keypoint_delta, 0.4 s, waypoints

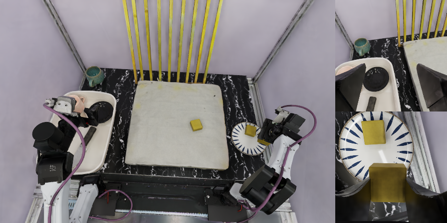R 500 841 336, 22 83 51, 92 -1 -38, 48. L -296 595 362, 17 2 99, 98 6 -17, 87. Camera 985, 2 87 49, 100 -2 0

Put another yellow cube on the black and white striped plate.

R516567512498494505493495516 L500500500500500500500500500
